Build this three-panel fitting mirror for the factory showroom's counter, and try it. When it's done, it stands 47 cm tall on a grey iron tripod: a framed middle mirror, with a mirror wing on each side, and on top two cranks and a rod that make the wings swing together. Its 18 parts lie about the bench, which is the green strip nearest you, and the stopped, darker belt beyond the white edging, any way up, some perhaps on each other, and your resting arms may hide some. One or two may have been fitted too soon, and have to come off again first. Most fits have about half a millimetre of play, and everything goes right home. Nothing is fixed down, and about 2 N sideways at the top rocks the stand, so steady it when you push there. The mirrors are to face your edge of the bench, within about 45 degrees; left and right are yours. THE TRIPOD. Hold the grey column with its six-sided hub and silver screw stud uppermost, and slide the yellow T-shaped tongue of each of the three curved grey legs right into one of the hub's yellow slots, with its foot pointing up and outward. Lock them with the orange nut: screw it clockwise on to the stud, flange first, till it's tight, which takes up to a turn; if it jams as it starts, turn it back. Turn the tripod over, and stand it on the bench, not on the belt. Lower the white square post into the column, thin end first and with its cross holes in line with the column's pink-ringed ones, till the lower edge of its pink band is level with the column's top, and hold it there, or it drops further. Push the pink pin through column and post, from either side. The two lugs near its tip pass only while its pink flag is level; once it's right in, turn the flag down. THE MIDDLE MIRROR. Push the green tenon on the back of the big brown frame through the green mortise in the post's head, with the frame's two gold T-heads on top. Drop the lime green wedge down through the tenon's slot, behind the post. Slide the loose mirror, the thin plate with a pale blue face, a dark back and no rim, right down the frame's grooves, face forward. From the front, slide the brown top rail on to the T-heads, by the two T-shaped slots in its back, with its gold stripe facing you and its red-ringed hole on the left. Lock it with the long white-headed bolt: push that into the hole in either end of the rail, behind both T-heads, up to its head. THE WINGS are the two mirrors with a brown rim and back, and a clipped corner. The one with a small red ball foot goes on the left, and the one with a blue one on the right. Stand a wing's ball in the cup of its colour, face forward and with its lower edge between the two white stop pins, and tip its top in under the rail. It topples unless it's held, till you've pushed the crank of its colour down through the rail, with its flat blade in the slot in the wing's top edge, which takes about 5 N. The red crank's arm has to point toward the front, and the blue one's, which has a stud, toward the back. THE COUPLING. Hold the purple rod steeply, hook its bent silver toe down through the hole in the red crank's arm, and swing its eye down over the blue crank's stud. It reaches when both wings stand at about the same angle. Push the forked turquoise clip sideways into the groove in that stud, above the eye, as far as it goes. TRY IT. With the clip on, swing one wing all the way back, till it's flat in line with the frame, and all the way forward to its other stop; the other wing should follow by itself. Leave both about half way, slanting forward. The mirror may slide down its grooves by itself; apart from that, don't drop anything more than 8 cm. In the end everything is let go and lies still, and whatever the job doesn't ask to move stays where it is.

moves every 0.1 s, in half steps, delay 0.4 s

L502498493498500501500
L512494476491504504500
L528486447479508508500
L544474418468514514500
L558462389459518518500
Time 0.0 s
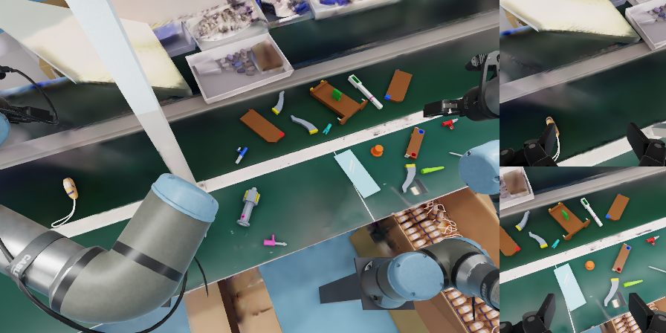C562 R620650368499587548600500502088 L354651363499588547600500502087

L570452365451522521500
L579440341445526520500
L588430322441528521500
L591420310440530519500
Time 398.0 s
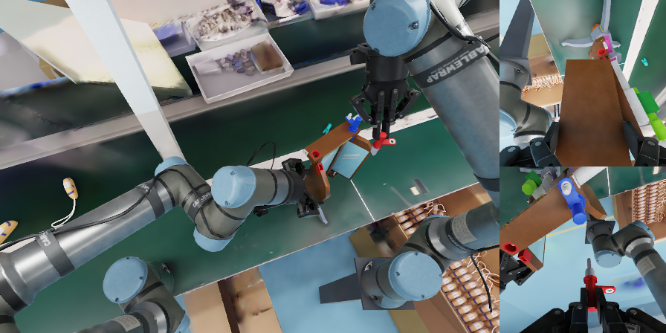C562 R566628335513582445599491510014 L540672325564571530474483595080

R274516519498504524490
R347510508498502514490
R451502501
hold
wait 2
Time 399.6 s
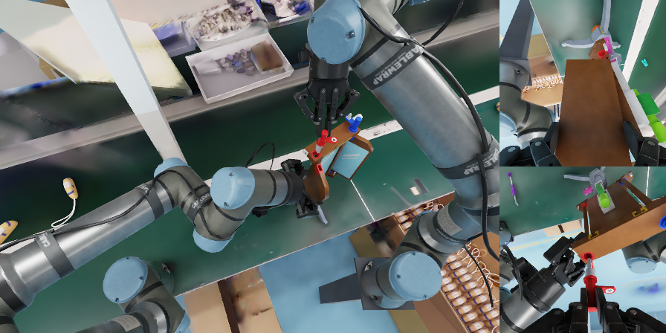C562 R537630338503583444600502508014 L540674325564571531473483595080

L498500507493500500490
L497496510492500499490
L497496510493500498490
L498496507493500498490
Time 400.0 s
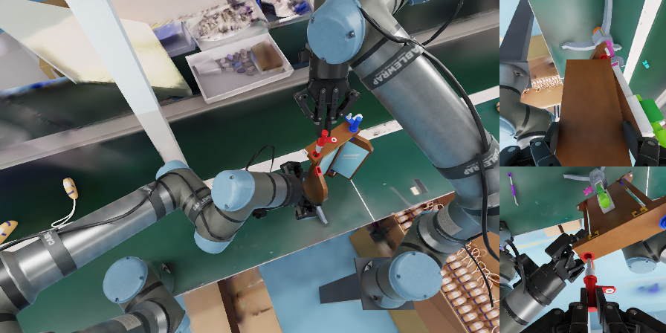C562 R537630338503583444600502508014 L540676325564571530474483595080

L498496507493500498490
L498496504493500498490
L498496504
L500496503494500499490
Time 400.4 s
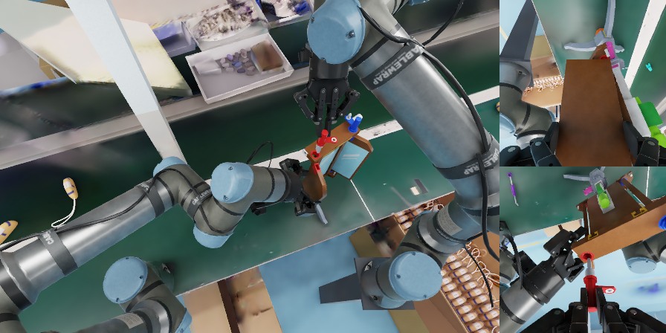C562 R537630338503583444600502508014 L539676327564572527473488596080

L499496506
L499496506494500499490
L499498506
L498498504494500499490
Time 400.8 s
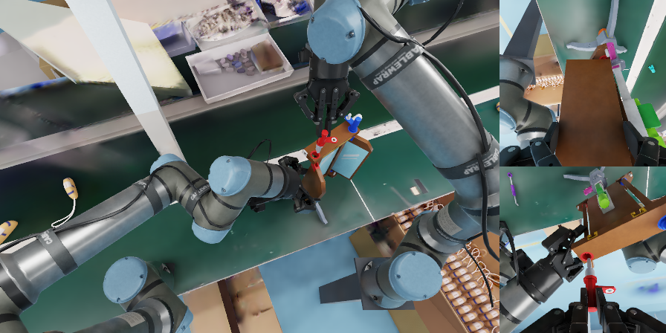C562 R537630338503583444600502508014 L539676327565572524473492596080

L500498503496500498490
L499498506495500496490
L499496506496500498490
L498500504494500499490
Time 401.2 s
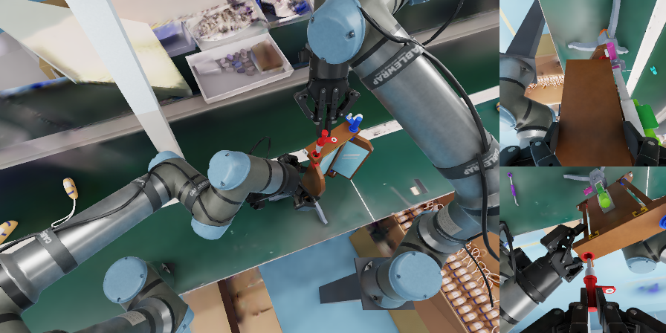C562 R537630338503583444600502508014 L539675328565573522473495596080

L500500503
L500498503496500498490
hold
hold
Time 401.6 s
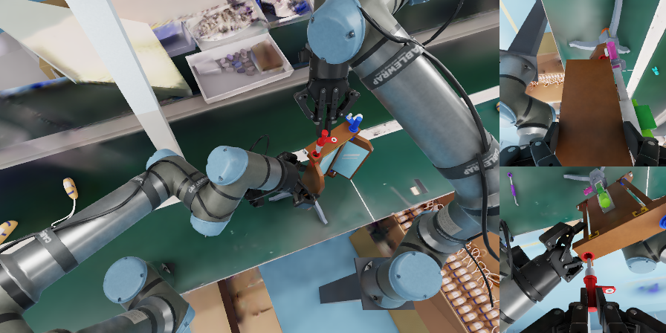C562 R537630338503583444600502508014 L538675329566572520473498596080

hold
hold
R499500498501496502490
R498500497502492503490
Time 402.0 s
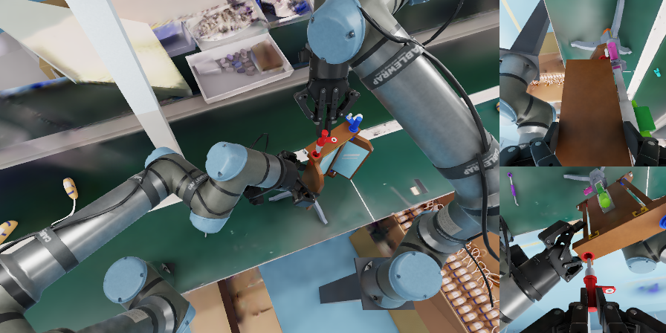C562 R537630338503583444600502508014 L538675330566572519473500596080

R498506497502492503490
R499512498
R500516500
R500514500
R499512498
R500512497
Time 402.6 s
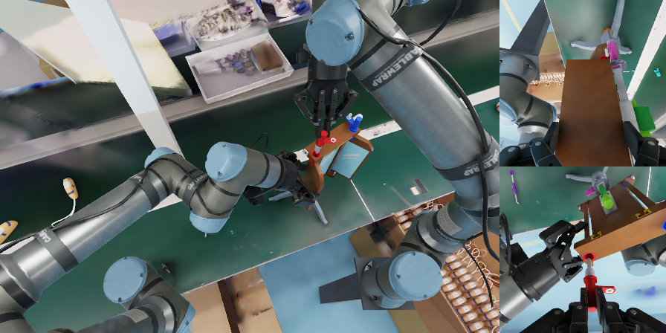C562 R536631338504583445599503512014 L538674330567572519473500596080

R500510497
R500508500
R500508500
R500508500
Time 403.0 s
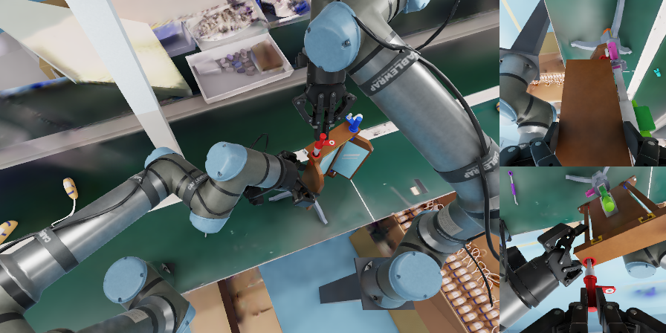C562 R536634338504583445599503512014 L538674330567572519473500596080

R502508499
R500506500
R500506500
R500504500
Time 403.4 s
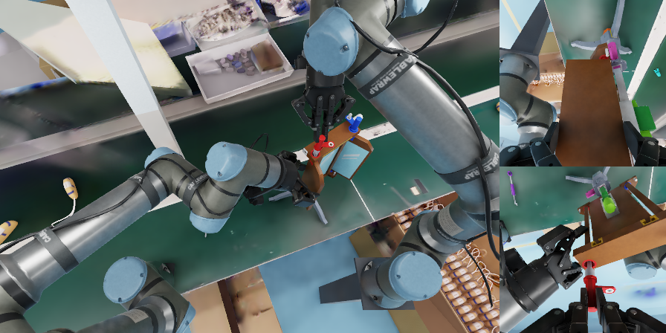C562 R536636338504583445599503512014 L538674330567572519473500596080

R500504497
R500504497
R502506499
R500506500
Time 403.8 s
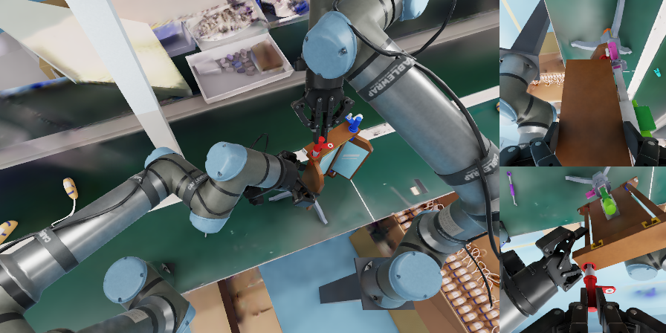C562 R536637338504583445599503512014 L538674330567572519473500596080

R500506500
R500504500
R500504500
R500504500
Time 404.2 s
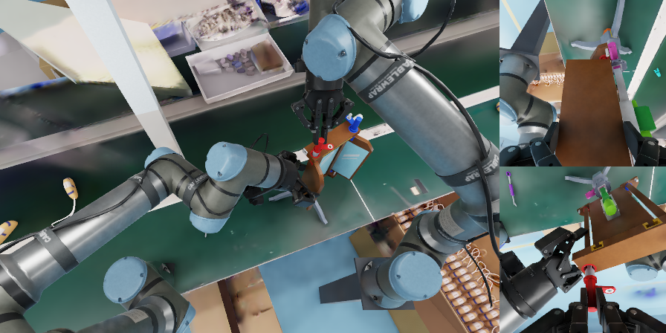C562 R536638338504583445599503512014 L538674330567572519473500596080

hold
hold
hold
hold
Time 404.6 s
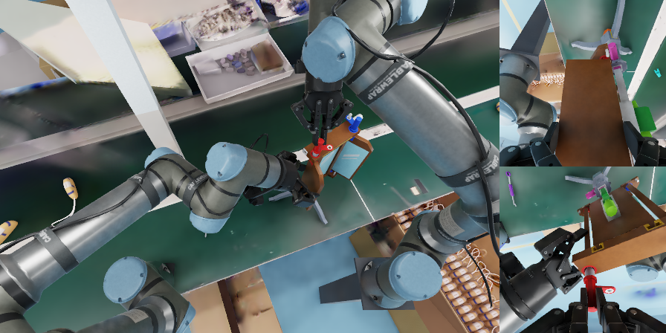C562 R536638338504583445599503512014 L538675330566572519473500596080

R500502500
R500504500
R500506500
R500508500
R500508500
R500510500
R498510501
R498510501
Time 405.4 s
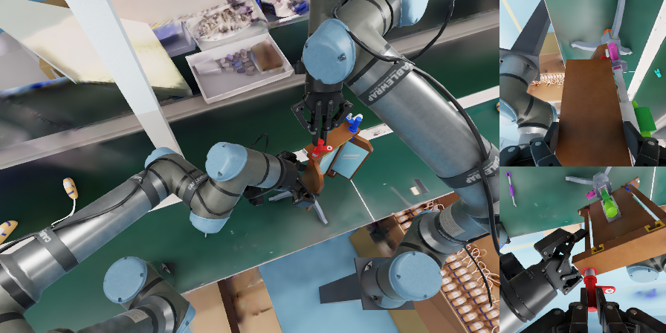C562 R536639338504583445599503512014 L538675330566572519473500596080

R498508501
R500510500
R500508500
R500508500
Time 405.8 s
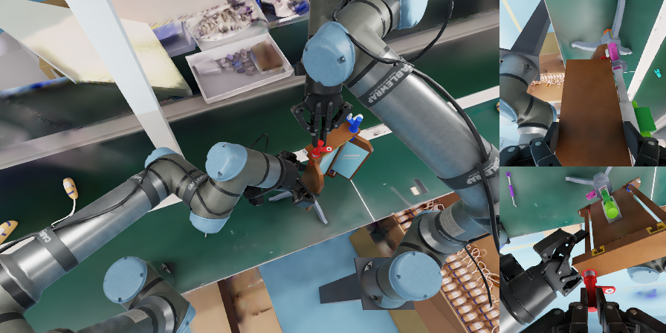C562 R536640338504583445599503512014 L538675330566572519473500596080

R500508500
R500508500
R500506500
hold
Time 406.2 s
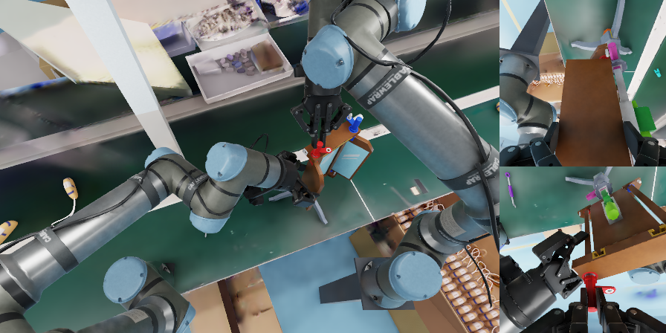C562 R536641338504583445599503512014 L538675330567572519473500596080

hold
hold
hold
hold
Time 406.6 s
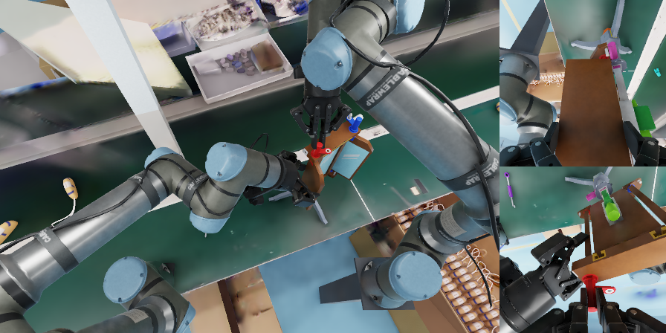C562 R536642338504583445599503512014 L538674330567572519473500596080

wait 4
R500502500502500499514 L500502500500500500514
R500502500502500499514 L500502500500500500508
R500502500500500500514 L500502500500500500508
R500500500500500500506 L500502500500500500505
hold
hold
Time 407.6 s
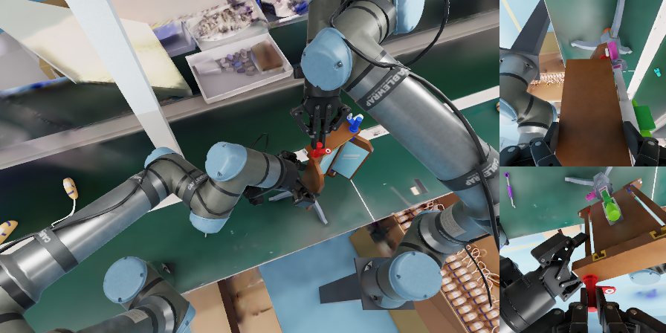C562 R536642338504584446599503512021 L538674330567572519473500596082

hold
hold
hold
hold
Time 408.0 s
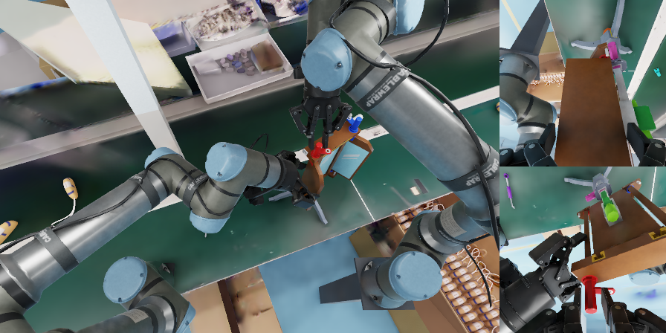C562 R536642338504584445599503512028 L538674330567572519473500596088

hold
R499490506 L492492499
R498480514 L484484495
R499472518 L478476494
R500476517 L480476493
R501480514500500500540 L483480497
R501486512500500500540 L488482497
R500492507500500500540 L493488500
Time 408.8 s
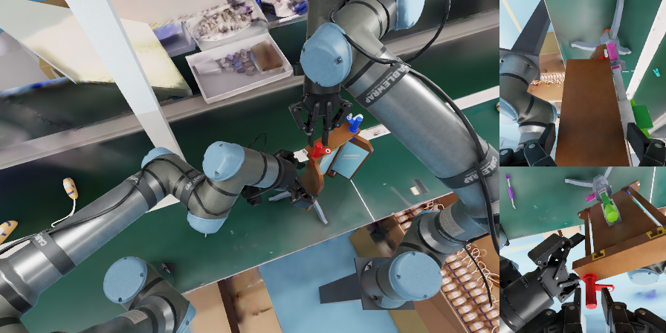C562 R536639340504584446599503512028 L536672329567572519473500596088

R501498502500500500540 L497492500
R500500500500500500534 L501496502
R500500500500500500520 L500496500
R500498500500500500507 L500496500
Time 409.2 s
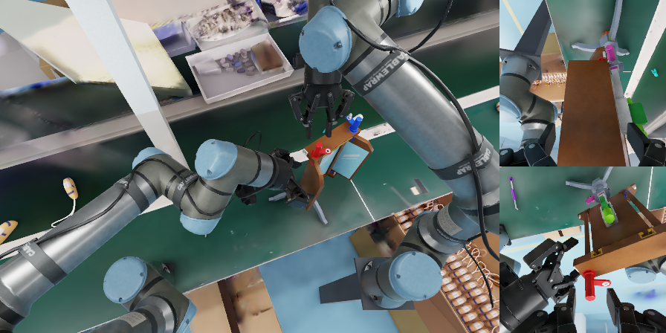C562 R536636342504584446599503512054 L534670328567572519473500596088

hold
hold
hold
hold
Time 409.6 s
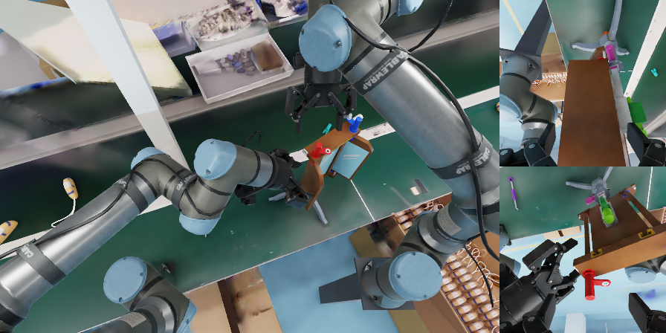C562 R536636342504584446599503512088 L533670328567572519473500596088

R495516524497506500500
R486558589494516499500
R484622682492532499500
R508688762492546499500
R516640689494534499500
R554668700493538500500
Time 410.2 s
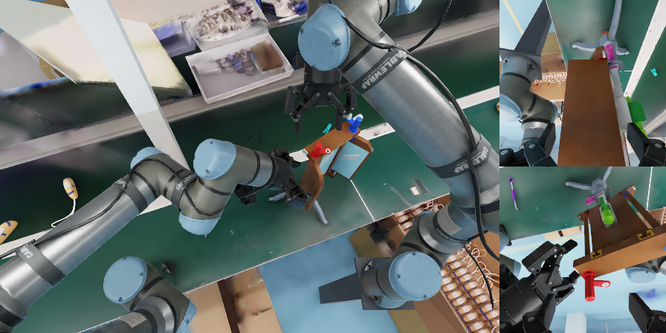C562 R535639346503583444600503509088 L534670328567572519473500596088

R594700711491542501500
R591682689491538501500
R607670650493532500500
R609654619494528502500
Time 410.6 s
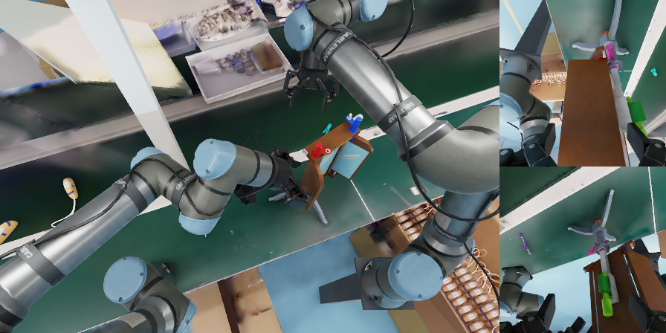C562 R536665382491581442599502487088 L533670328567572519473500596088

R619662619494530502500
R557576550497514502500
R514518512
hold
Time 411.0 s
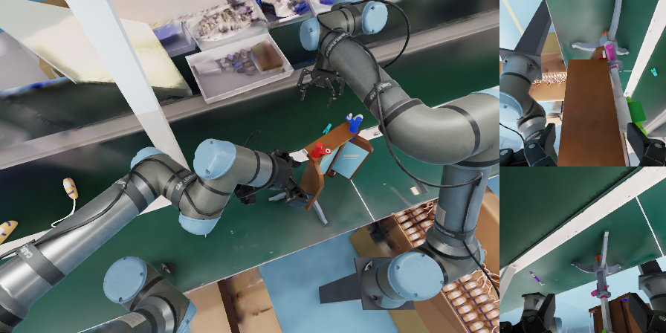C562 R557701416476578441593501463088 L533670328567572519473500596088

hold
hold
R519544526500506500500
R566642573496518501500
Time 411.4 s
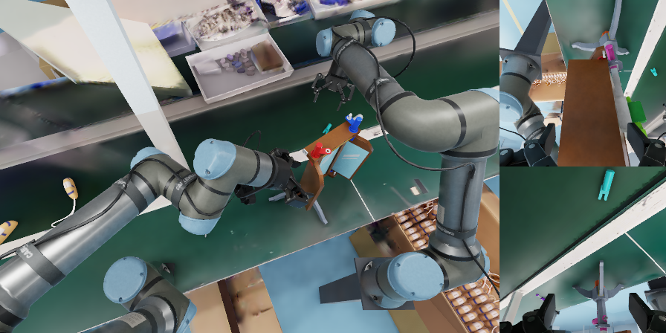C562 R564711422472576442590501457088 L533670328567572519473500596088

R615734607494528502500
R591678574496522501500
R567626545498514501500
R526546516500506500500
R521536512
hold
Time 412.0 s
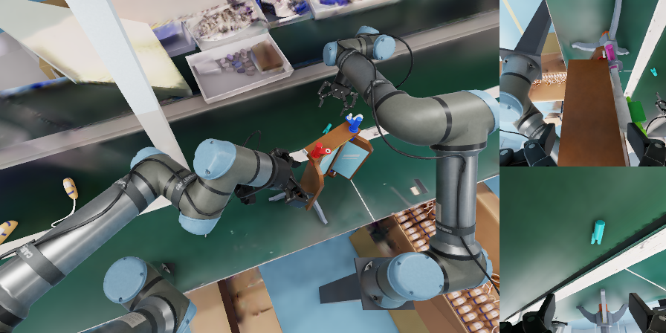C562 R579741436464575444584500446088 L533670328567572519473500596088

hold
R498496501
R498496501
hold
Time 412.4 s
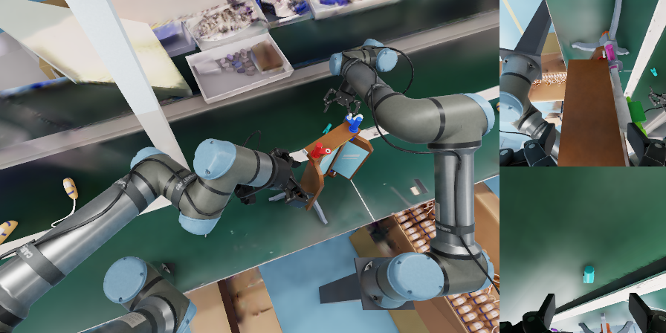C562 R582748437463574445583500444088 L533670328567572519473500596088

hold
hold
hold
R496508495500500503460
R492518489500498503460
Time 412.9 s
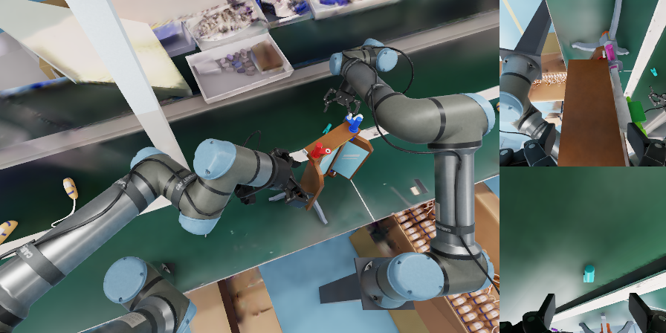C562 R582747438463575445583500444088 L533670328567572519473500596088

R490526483501498504460
R489526485501498502465
R491524487501500502482
R492524489500500500489
R495524489
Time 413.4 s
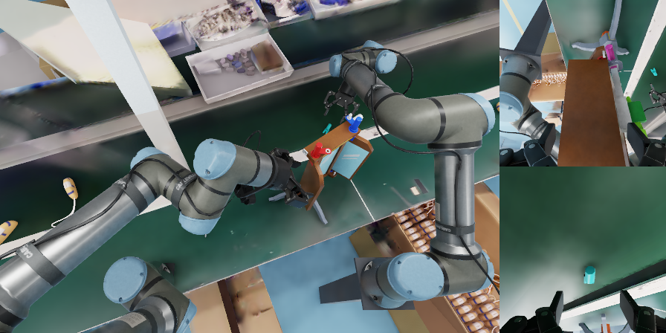C562 R581750436462574445583501445055 L533670328567572519473500596088

R494520492
R494518492
R495512494500500500464
R499506498500500500464
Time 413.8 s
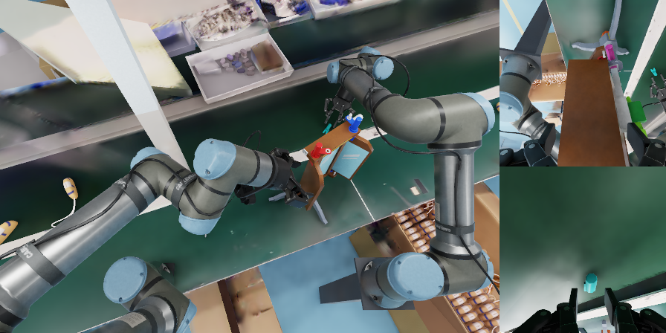C562 R579754434462574445583502445036 L533670328567572519473500596088

R500500500500500500464
R500500500500500500481
R502502499500500500487
R500500500500500500487
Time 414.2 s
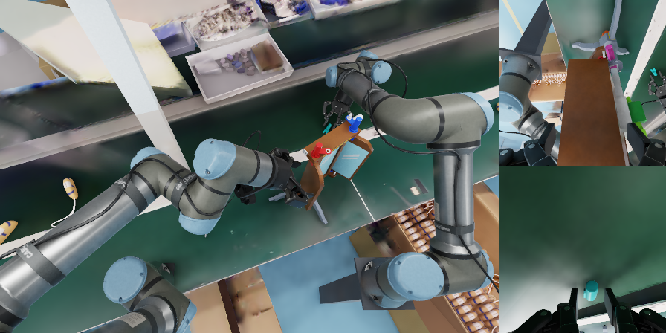C562 R579756433462574445583502445020 L533670328567572519473500596088

R500500500500500500487
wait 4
R500488500
R500476500
R501466502
R501464502
R501466502
R500478500
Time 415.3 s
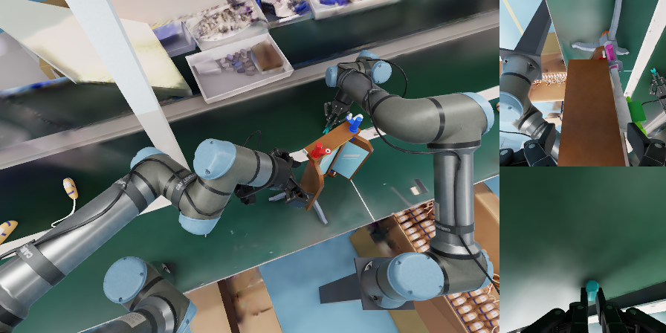C562 R579755433462574445583502445013 L533670328567572519473500596088

R500490500
hold
hold
hold
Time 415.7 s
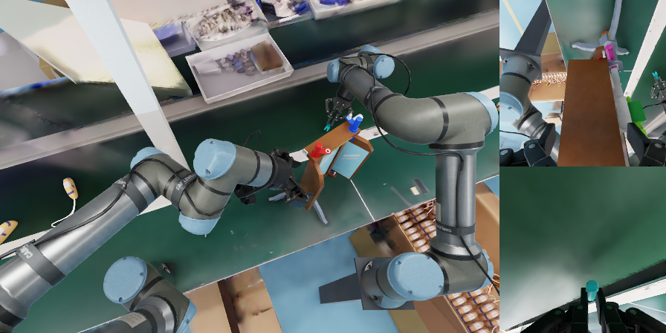C562 R579749433462574445583502445013 L533670328567572519473500596088

L479526513494490505500
L424594538476466518500
L346680557455432533500
L284738551441408545500
L344664524461434531500
L343652498462438530500
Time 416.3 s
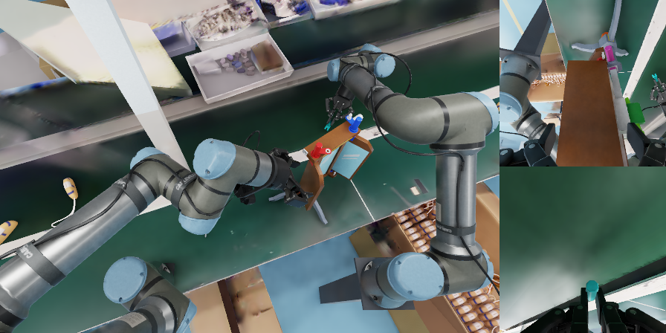C562 R579749433462574445583502445013 L530674331563575520467503594088

L353636478466442528500
L348640472464440529500
L430564482483470515500
L482516493495492504500
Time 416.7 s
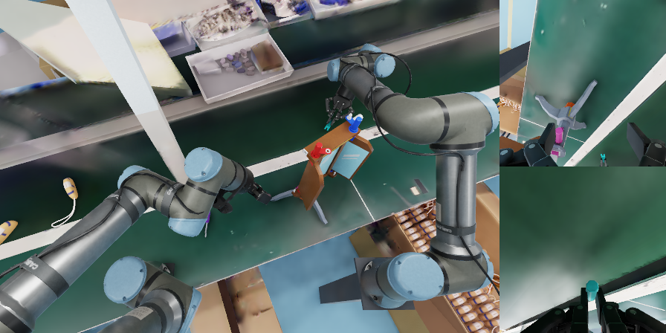C562 R579749433462574445583502445013 L500706337537591519428514568088

hold
hold
hold
hold
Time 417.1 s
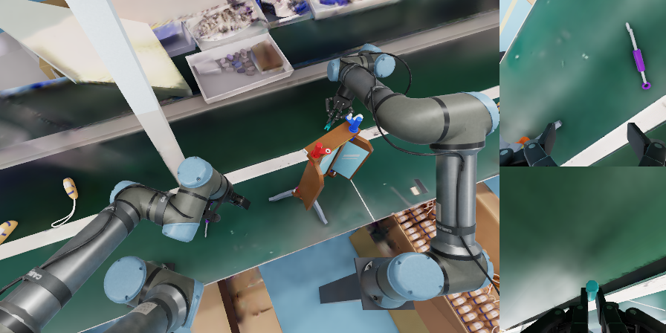C562 R579749433462574445583502445013 L481724334520597512411513544088

L444546501485476511500
L342622487458432533500
L300650467447414543500
L368596468464444529500
L461528484489484508500
hold
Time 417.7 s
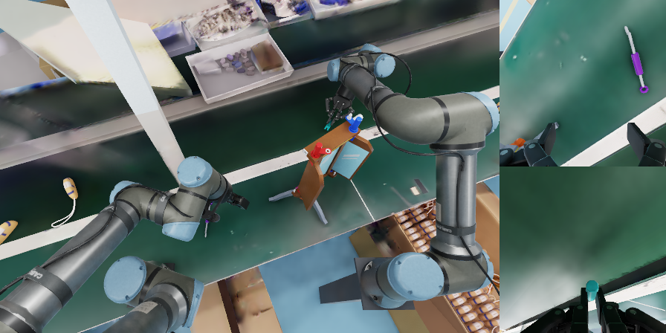C562 R579749433462574445583502445013 L471731334513599505405510530088

hold
hold
hold
L500512500501500502460
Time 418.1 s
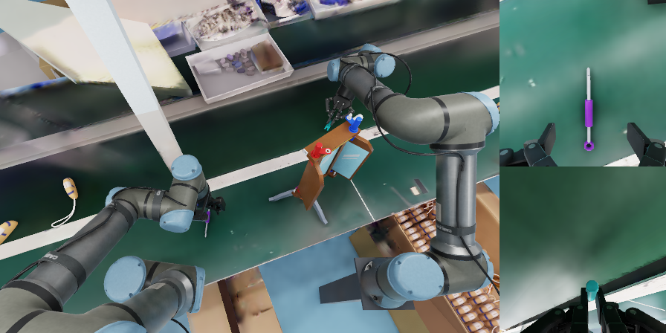C562 R579749433462574445583502445013 L455743329500600491400501505088

L500524500501500502460
L500530497501500502460
L500530497500500500461
L500530497500500500476
L499530496498500501488
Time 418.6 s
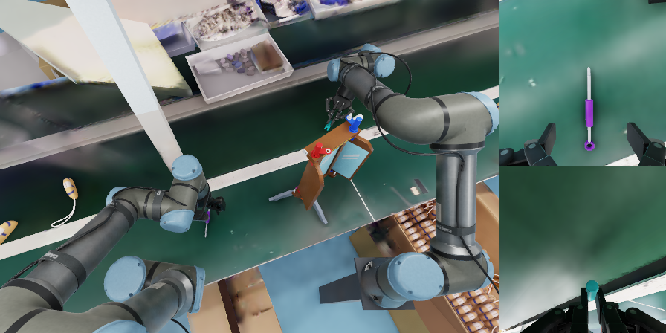C562 R579749433462574445583502445013 L455745330500600492400500505073

L499526496
L499524496
L499522498
L499514498500500500466
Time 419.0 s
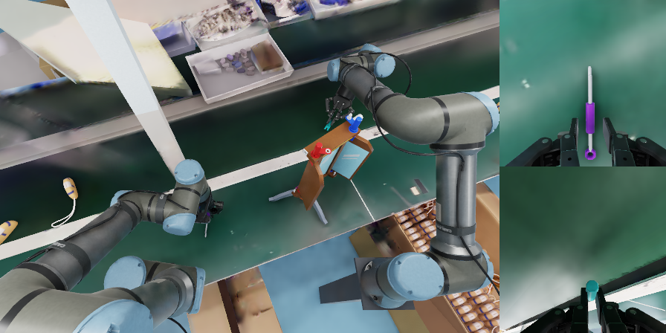C562 R579749433462574445583502445013 L455750330500600492400500505034

L499506498500500500466
L500502497500500500466
L499500498500500500481
L499500498500500500488
